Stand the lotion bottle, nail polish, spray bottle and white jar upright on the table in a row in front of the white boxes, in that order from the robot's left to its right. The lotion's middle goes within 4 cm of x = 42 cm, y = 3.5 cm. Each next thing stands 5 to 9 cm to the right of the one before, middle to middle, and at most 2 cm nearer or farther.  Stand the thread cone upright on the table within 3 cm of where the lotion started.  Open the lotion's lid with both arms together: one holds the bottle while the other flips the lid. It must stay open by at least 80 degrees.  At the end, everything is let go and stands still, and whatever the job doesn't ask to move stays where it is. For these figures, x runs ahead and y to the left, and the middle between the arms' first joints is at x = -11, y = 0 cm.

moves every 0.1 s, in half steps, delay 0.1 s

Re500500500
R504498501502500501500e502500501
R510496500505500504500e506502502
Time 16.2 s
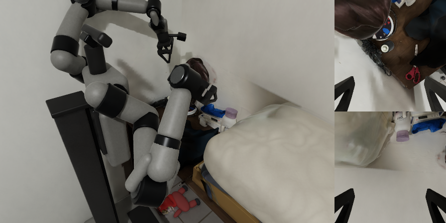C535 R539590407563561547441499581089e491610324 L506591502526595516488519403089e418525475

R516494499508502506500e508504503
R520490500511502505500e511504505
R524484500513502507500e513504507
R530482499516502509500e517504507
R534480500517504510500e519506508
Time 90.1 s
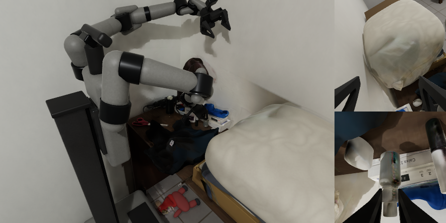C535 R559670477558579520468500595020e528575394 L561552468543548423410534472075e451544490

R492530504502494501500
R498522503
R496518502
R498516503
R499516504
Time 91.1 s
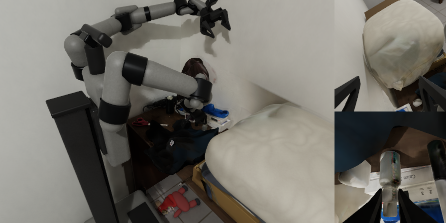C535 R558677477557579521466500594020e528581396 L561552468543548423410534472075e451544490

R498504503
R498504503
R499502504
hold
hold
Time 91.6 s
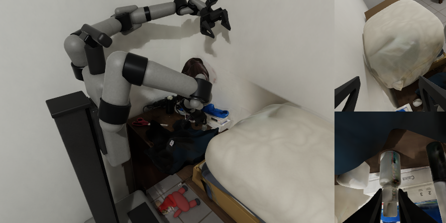C535 R558678477557579522465500594020e528581396 L561552468543548423410534472075e451544490

hold
hold
hold
hold
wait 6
R500500500500500500515
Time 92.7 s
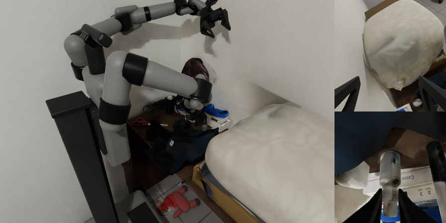C535 R558678477557579522465499594020e528581396 L561552468543548423410534472075e451544490

R500500500500500500515
R500500500500500500511
hold
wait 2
R494494498
R489486495
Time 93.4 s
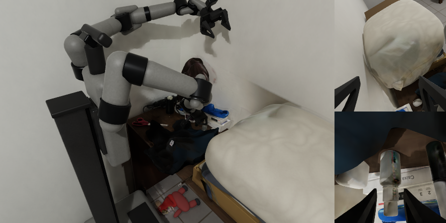C535 R558678477557579522465499594033e528581396 L561552468543548423410534472075e451544490

R473474483502500497535
R463460473505500494535
R453462466504500491521
R449462468508498489500
R457470474506498492500
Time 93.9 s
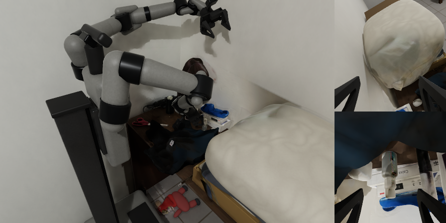C535 R548671473560575527463497593067e528576393 L561552468543548423410534472075e451544490

R456474496502494494500
R450470518502488494500
R456478520501488498500
R458484534498488503500
R463484548493486503500
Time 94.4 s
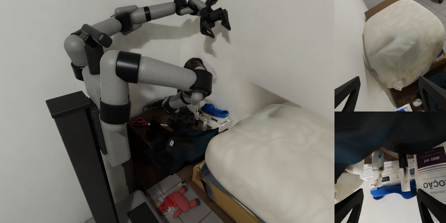C535 R536667474560573534455496589067e527572393 L561552468543548423410534472075e451544490

R457480563492482504500
R473482545495488504500
R478486538495490504500
R472488546491486506500
R461480565493482507500
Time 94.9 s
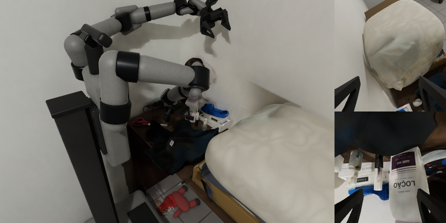C535 R529664483554576536445500584067e526571398 L561552468543548423410534472075e451544490

R468482548496488505500
R468486541496488505500
R463486548494484505500
R459476564495482506500
R466482544498488503500
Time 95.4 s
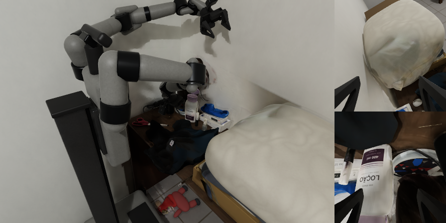C535 R520661498545581539433501574067e524571406 L561552468543548423410534472075e451544490

R463484535499488502500
R452480539499484502500
R445472549502482501500
R460476535502488501500
R467488525503490500500
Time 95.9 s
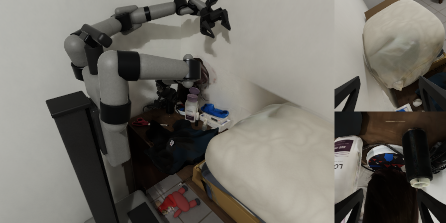C535 R509656508538581544424501565067e521570413 L561552468543548423410534472075e451544490

R470492525504490498500
R465490529504488498500
R468492524503490500500
R485498521503494500500
R493504520504496498500
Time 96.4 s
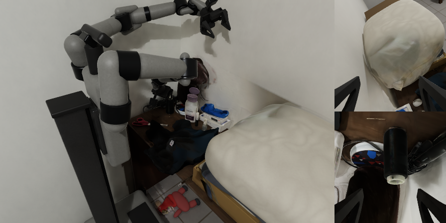C535 R503655513535580548419501559067e519570417 L561552468543548423410534472075e451544490

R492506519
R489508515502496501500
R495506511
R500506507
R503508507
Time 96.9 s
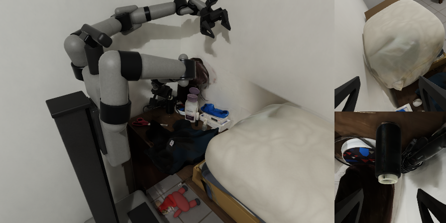C535 R502656517535579551417500556067e518572420 L561552468543548423410534472075e451544490

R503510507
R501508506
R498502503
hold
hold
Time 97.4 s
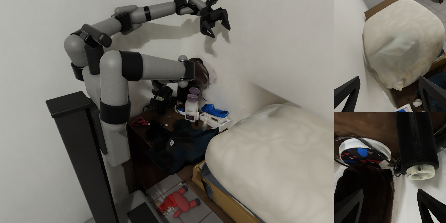C535 R502658518535579551417499557067e517574421 L561552468543548423410534472075e451544490

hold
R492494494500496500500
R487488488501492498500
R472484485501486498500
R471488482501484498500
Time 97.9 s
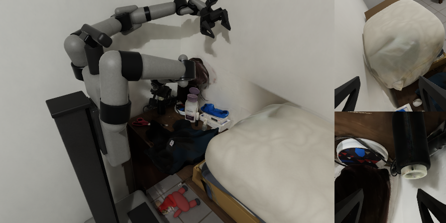C535 R500657517532578553415499553067e517573420 L561552468543548423410534472075e451544490

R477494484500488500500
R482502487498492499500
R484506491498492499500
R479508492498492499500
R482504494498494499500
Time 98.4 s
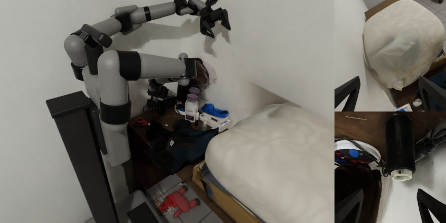C535 R495656515528578556411499546067e518571419 L561552468543548423410534472075e451544490

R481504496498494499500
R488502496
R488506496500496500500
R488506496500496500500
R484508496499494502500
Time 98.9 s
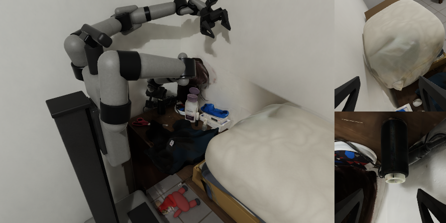C535 R492657515527578556410500543067e517571419 L561552468543548423410534472075e451544490

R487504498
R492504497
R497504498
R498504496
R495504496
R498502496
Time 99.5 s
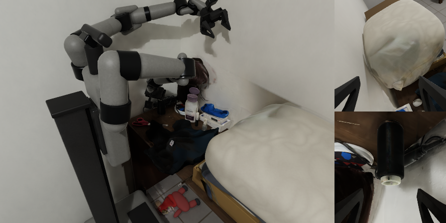C535 R490658514525578557409499541067e517571420 L561552468543548423410534472075e451544490

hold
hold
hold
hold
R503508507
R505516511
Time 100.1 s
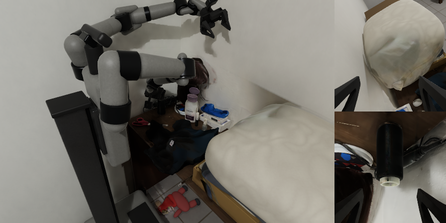C535 R490658514525579557409499541067e517572420 L561552468543548423410534472075e451544490

R510532524
R511544533
R506532522
R500526517
R505526521
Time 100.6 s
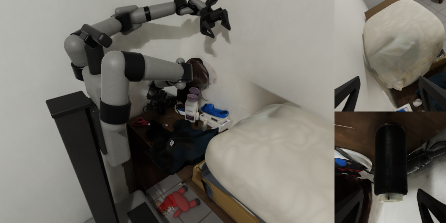C535 R492665519525579557409500541067e515577424 L561552468543548423410534472075e451544490

R507518517
R501512508
R500508507
R504506505501502498494
R503504502498502499494
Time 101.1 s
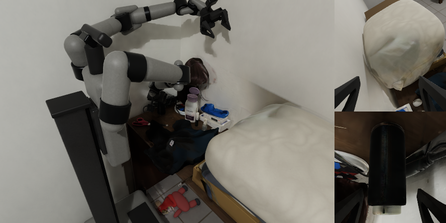C535 R492668522524579557409499540067e514580426 L561552468543548423410534472075e451544490

R503500502498502499488
R503498502500502500488
R503498502500502500488
R503498502500502500488
R503498502500502500488
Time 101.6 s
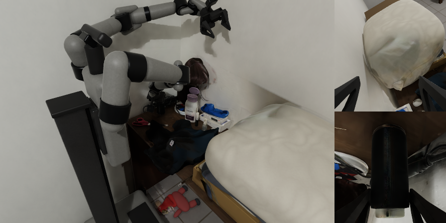C535 R492669522524579557408500540047e513581426 L561552468543548423410534472075e451544490

R504500501500502500488
R504500501500500500494
R503500500500500500494
R503494500500500500494
R500488500500500500504
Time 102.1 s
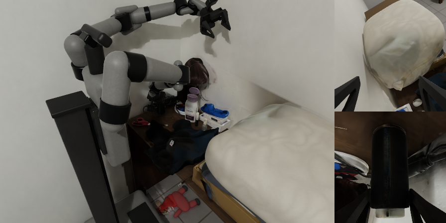C535 R492669522525579557408500540046e513580426 L561552468543548423410534472075e451544490

R498474499
R499460502
R498462503
R500474500
R498488499
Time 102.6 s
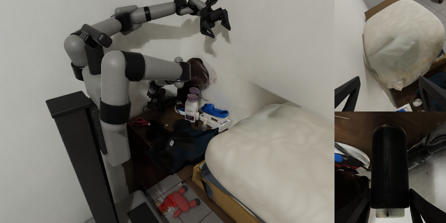C535 R493663522525579556409500540046e514577425 L561552468543548423410534472075e451544490

R499492502
R497494500
R497494500
R497496500
R496496502
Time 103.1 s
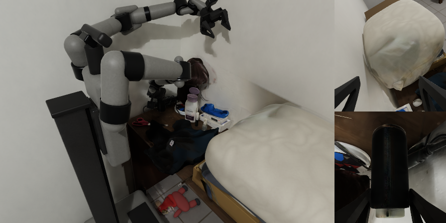C535 R493663522525579556408500540046e514576425 L561552468543548423410534472075e451544490

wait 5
R504492491499502502500
R506484482499504502500
R517464463496510502500
R523448448492514504500
R536432437492520504500
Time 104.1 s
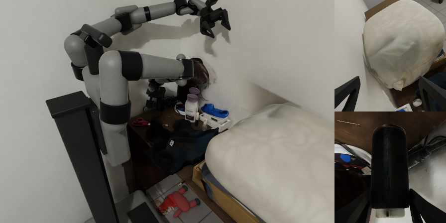C535 R492658516525581553410499544046e516572420 L561552468543548423410534472075e451544490

R547428428492524504500
R555446434495524504500
R563460447498524503500
R559474456499522502500
R560480462502524501500
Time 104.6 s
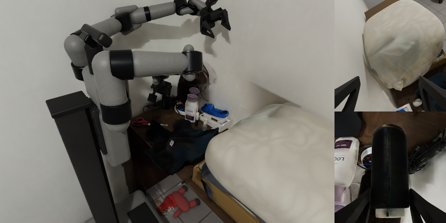C535 R503645501530585543419499559046e521560406 L561552468543548423410534472075e451544490

R566484466503526502500
R573490464502526501500
R549494476502518501500
R546494477502518501500
R553496471503520502500
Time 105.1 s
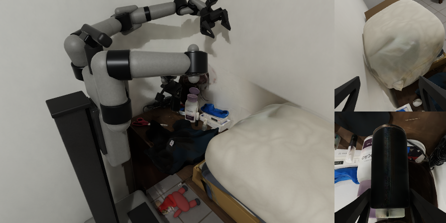C535 R516642493536585538431497573046e523557397 L561552468543548423410534472075e451544490

R573492464503526502500
R553496474502518501500
R549496476502518501500
R559494473503522500500
R576492463503528500500
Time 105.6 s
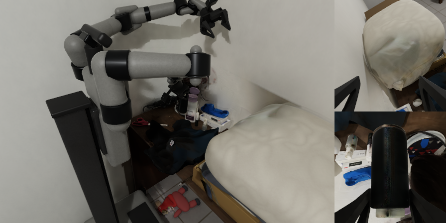C535 R528641486540586533443495582046e524557390 L561552468543548423410534472075e451544490

R553496474502520501500
R554494477502520501500
R563494471503522502500
R577494462504528501500
R557498472503520500500
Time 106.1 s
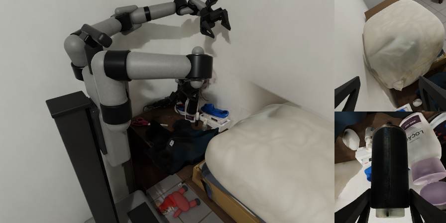C535 R542638480544586527459493591046e524556385 L561552468543548423410534472075e451544490

R550500475502518501500
R557498472503522502500
R577496462502528501500
R557498469500520500500
R551502473500520500500
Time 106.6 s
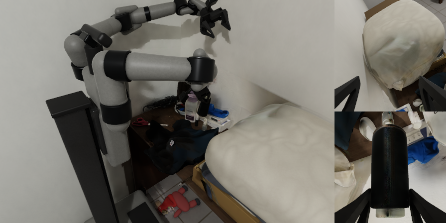C535 R556637473547586520475491596046e525556380 L561552468543548423410534472075e451544490

R561506470502524501500
R573508467501528498500
R572520465498526496500
R565534471495526494500
R562540476495524494500
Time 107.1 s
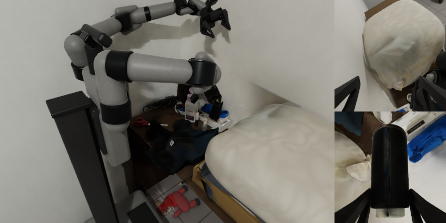C535 R570639465551585510495492600046e526558380 L561552468543548423410534472075e451544490

R552548486493518490500
R549556486491516489500
R545560488491516489500
R535570488491514491500
R527572490491510491500
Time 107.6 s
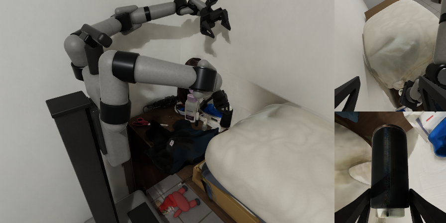C535 R583649462558581497511496599046e528567387 L561552468543548423410534472075e451544490

R516560492494506495500
R506550495
R505540496
R507536497
R504534498
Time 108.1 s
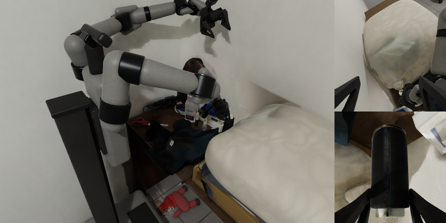C535 R586661461560580491516500599046e529575392 L561552468543548423410534472075e451544490

R504522498
R504518498
R504516498
R507518497
R504520498
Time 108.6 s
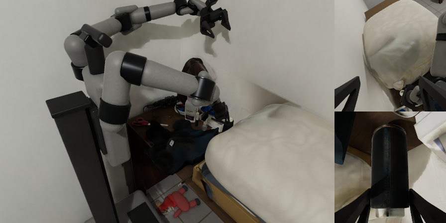C535 R586665461559580491516500599046e529577393 L561552468543548423410534472075e451544490

R504520498
R503516500
R504512498
R504508498
R505506496
